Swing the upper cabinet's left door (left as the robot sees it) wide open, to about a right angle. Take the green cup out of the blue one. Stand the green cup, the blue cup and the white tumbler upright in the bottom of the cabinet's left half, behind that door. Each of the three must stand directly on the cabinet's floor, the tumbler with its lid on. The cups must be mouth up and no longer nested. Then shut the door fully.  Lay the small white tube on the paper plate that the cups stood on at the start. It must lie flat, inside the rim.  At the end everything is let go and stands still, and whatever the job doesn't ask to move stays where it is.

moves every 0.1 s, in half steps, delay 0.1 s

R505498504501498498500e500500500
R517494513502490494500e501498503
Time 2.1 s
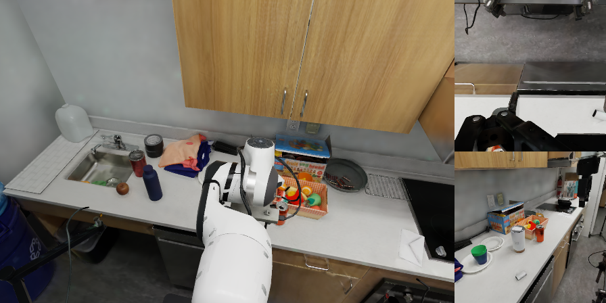C542 R520696371500600491402502521088e496609261

R535488526507478488500e504498508
R557478547511464476500e505496515
R577464567514452469500e508494520
R592450586513438460500e510490529
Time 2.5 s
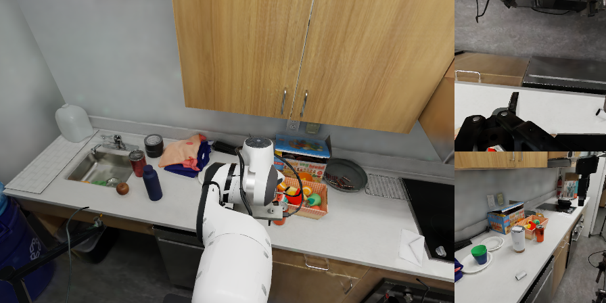C542 R526694374510599496401510508088e496608261

R600434604511426453500e514488537
R603420619509416448500e516488544
R600406633505408442500e519486547
R594394644501402434500e519486552
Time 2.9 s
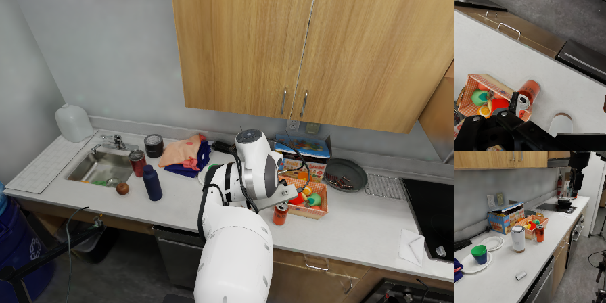C542 R541684389535593511411536471088e497607264

R583382650495396428500e521488553
R566374655488394423500e520488555
R547370654481392418500e520488556
R528370654476394414500e520490556
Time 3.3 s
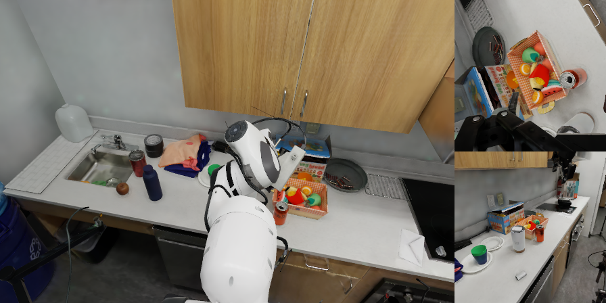C542 R552669407555578530451559436088e498606269

R509374648473398411500e520492556
R492380642470402410500e518492556
R476392632468408409500e516494553
R468402620467416411500e515494552
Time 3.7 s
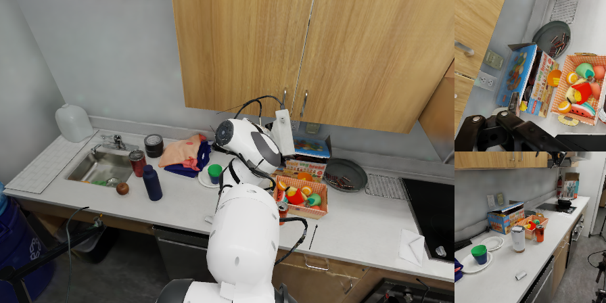C542 R552649429564553556526554420088e500605276

R460416607469424416500e514496548
R456430595471432423500e513498545
R457444580475442431500e512498541
R462456567477452440500e512498536
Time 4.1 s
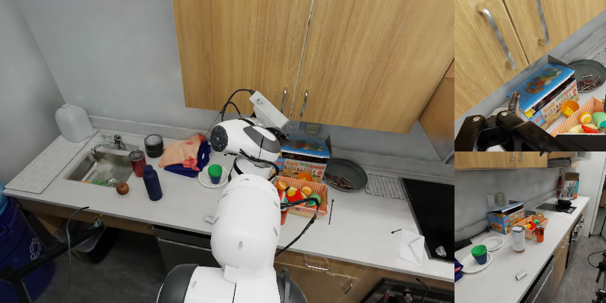C542 R547640440560539570566526430088e501605280

R469466555483462453500e510500531
R478474541488472468500e508500524
R487480529494484481500e506500519
R494482521497490490500
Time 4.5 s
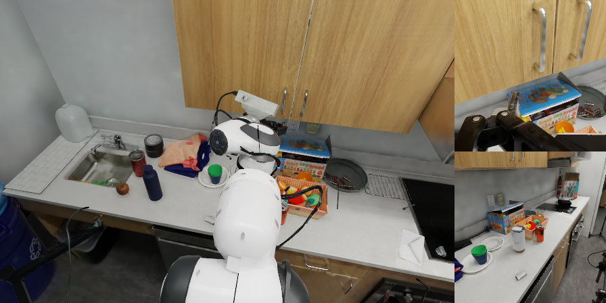C542 R542636446555532577581502442088e502605283

R497484518500494496500
R498486516501494496500
R499488515
R499490515
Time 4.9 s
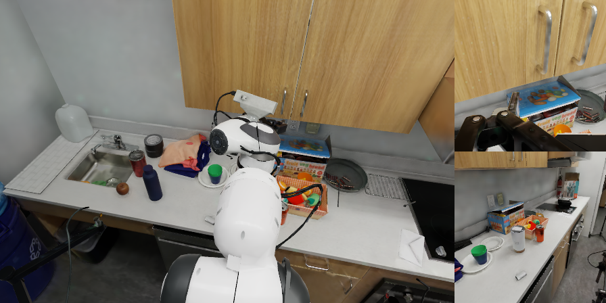C542 R542635447554532578582500443088e502605284

R500490513
R498494510
R498496506
hold
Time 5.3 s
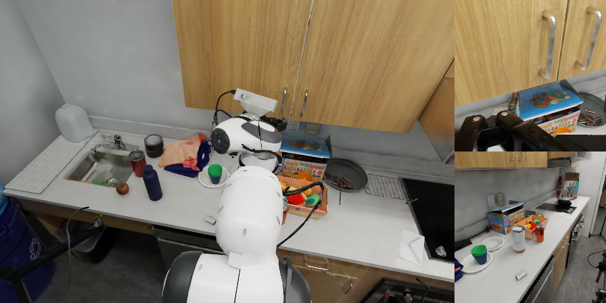C542 R542634448553531579583500444088e503605285

hold
hold
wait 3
R518498522499500502460
R534496547499500502460
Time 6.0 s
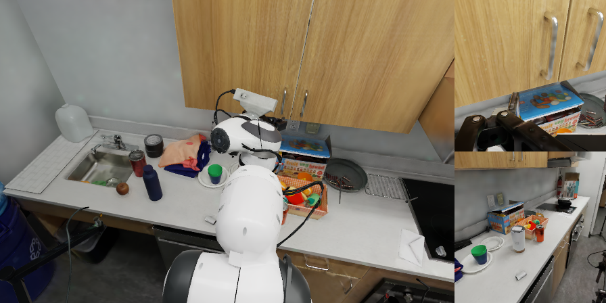C542 R542634449553531579583499445087e503605286

R545496568499500502460
R551498585499502502460
R554500597499502502467
R543500584499500502477
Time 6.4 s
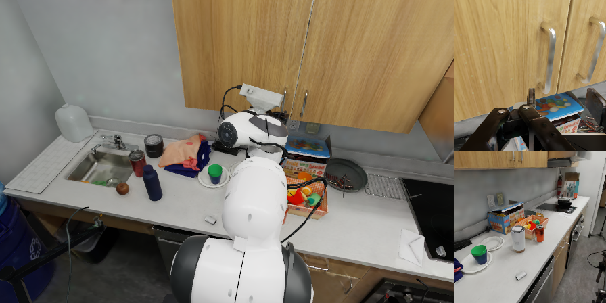C542 R549633457554530579583499444048e505605294

R538500576499500502486
R536498565501500503495
R529494549
R523494536
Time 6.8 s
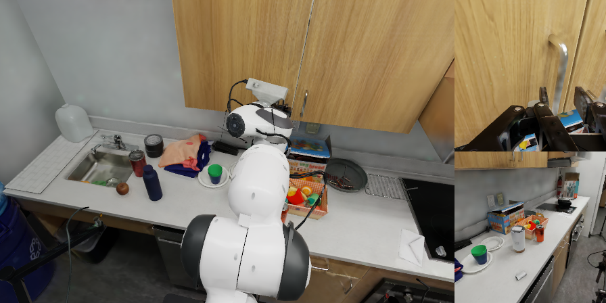C542 R553633465554530579583499444034e507607303

R515496523500500504466
R508498512499500504466
R506498507499500504469
R505498504499500504478
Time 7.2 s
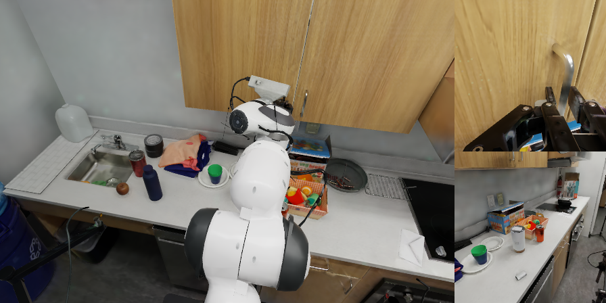C542 R555633469554530579583498444012e507608306

R506500502500500504487
R500500504500500504491
R500500504501500503491
R500500504501500503491
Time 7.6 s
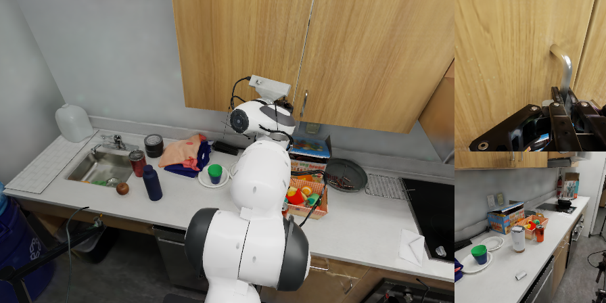C542 R555633468553530579583499444009e507607305

R500500504
R500500504
R500500504
R500500504
R494500487
R488500470
R477500442
R466500415
R461500409
R452500395501498503491
R444500387
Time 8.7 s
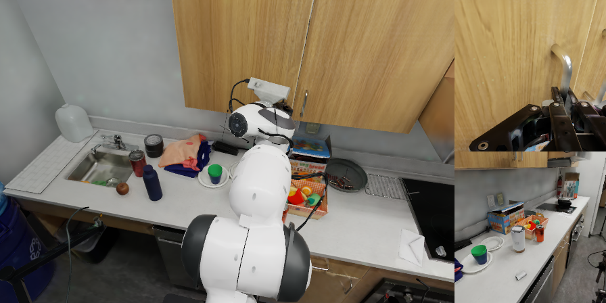C542 R553633463553531579583499445009e507606301

R438500381
R443500395
R437500395
R432500396502500501491
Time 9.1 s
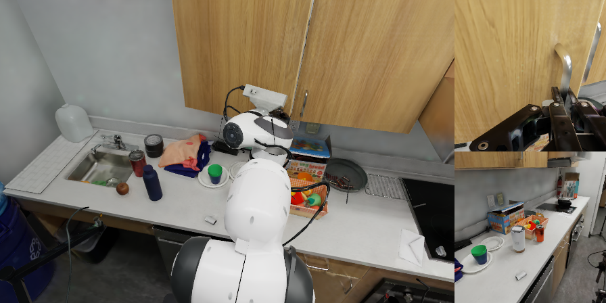C542 R547633450551531580584499446009e504605287

R425500393
R431500406
R424500406
R420500406
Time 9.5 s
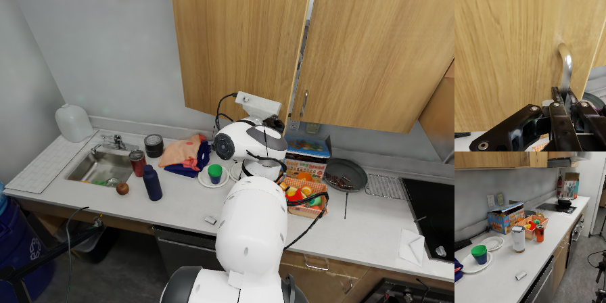C542 R540633439551531580585499447009e502605275

R412500403501500503491
R421500415
R414500417
R409498417
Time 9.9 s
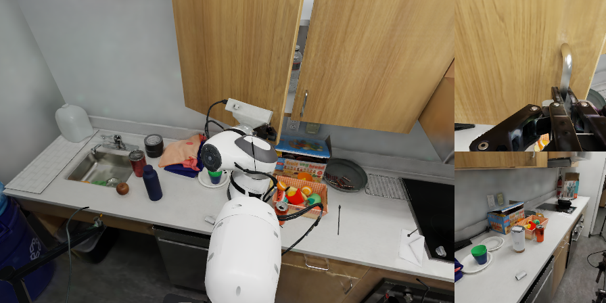C542 R533633430551531580585500447009e500607264

R401498416
R412498427
R404498430501496498491
R400498431
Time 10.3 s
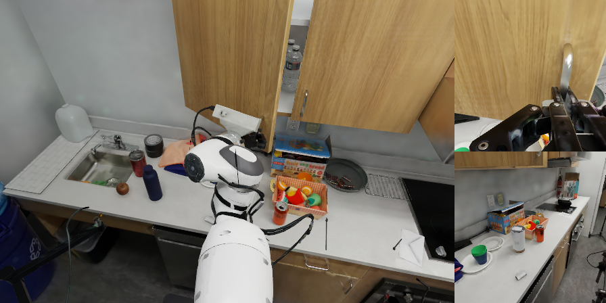C542 R525633422551531580584500446009e499610256

R392498430
R403498440
R398498443501494498491
R394498446501492498491
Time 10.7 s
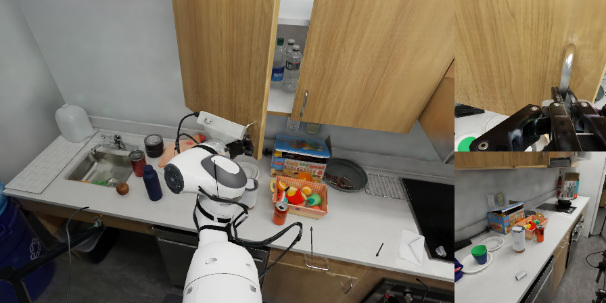C542 R513633413551531580584500446009e499614247

R388498445501492498491
R402498455500492500491
R396498459500492500491
R392498462500494500491
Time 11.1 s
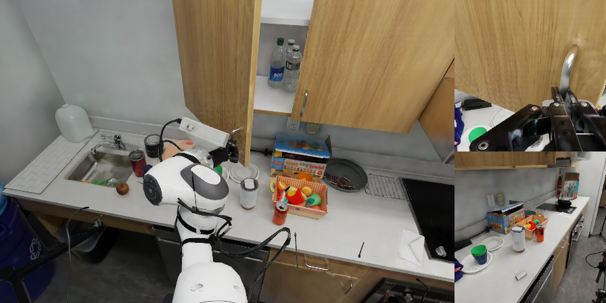C542 R502633407550531581585501447009e500617241

R386498462
R400498469
R396498474501494498491
R398498477
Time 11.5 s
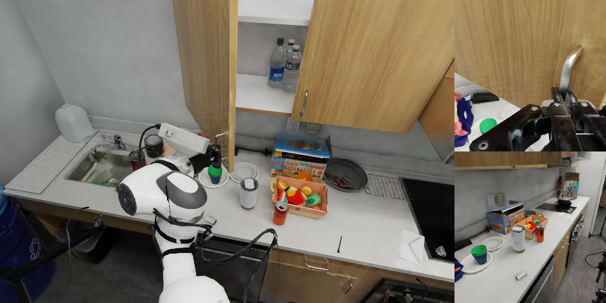C542 R489633402548531582586500449009e500619239

R393500479
R409500485
R408500489
R409500492499502504491
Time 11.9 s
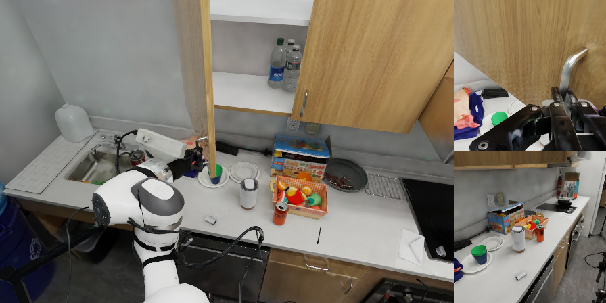C542 R476633398546530584588499452009e499619239

R402500493
R416500496
R413500499
R409500502499502502491
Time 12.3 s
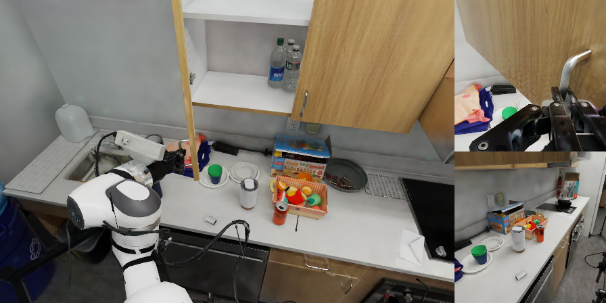C542 R463633397545530584588499453009e498617242

R402500504
R419500506
R417500510
R417500512499506504491
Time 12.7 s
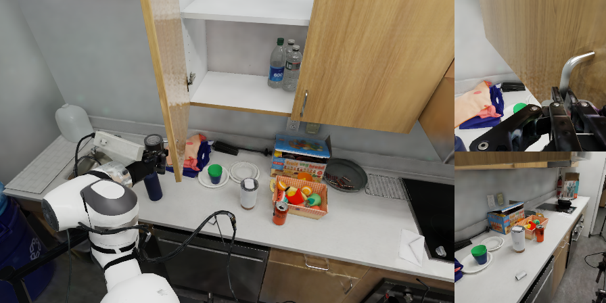C542 R451633397544530585589499455009e495615246

R413500515499506504491
R424500514499506504491
R432500515499506502491
R443500515499508502491
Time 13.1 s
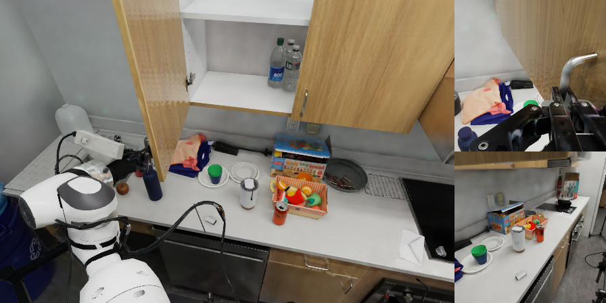C542 R439633398543530585590499456009e492612253

R452500514501508503491
R458500514501506503491
R465500513502506501491
R472500511502506501491
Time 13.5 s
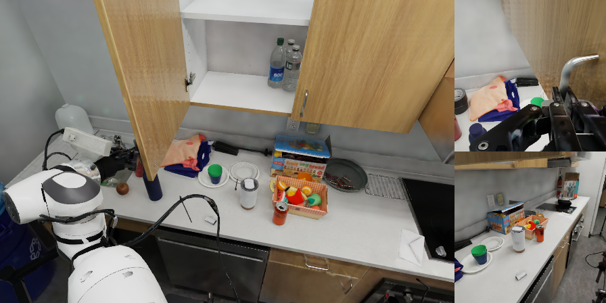C542 R431633400542532585590500456009e488610260

R479500509503508499491
R482500508503506499491
R482500508503506499491
R482500508503506499491
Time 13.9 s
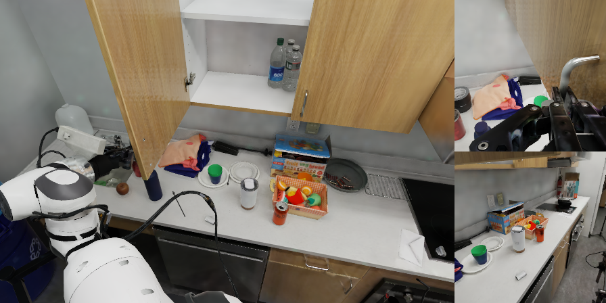C542 R428633401542533585590500456009e487609263

R487500506505506498491
R492500504505506498491
R499500504505506498491
R499500502503506499491
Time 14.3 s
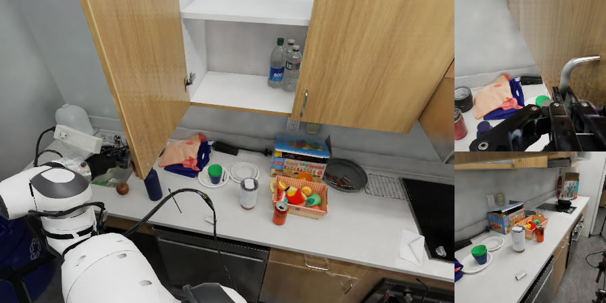C542 R426633402542532585590500456009e486609265

R501500503503506499491
R501500503503506499491
R502500501503506499491
R504500501
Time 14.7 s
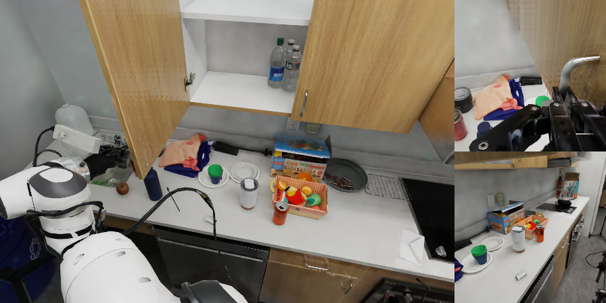C542 R425633402543532585589500455009e486608266

R506500500
R509500499
R509500499
R509500499
